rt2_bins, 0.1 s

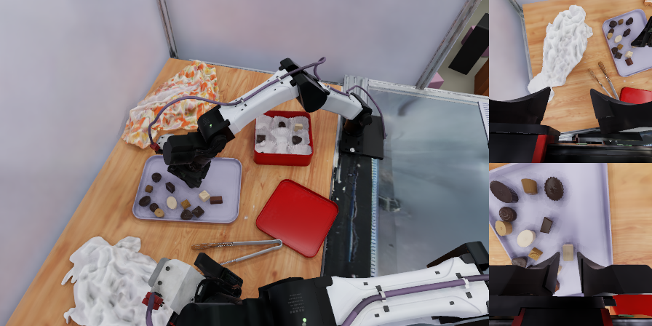R 462 11 31, 53 -2 -85, -5 -100 -1, 38. L 301 368 232, 75 -12 -64, -16 -99 0, 86. Camera 192 428 817, 14 -54 -83, -97 -24 -1

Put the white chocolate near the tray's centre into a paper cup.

0 128 128 128 128 128 128 142 128 128 128 128 128 128 0
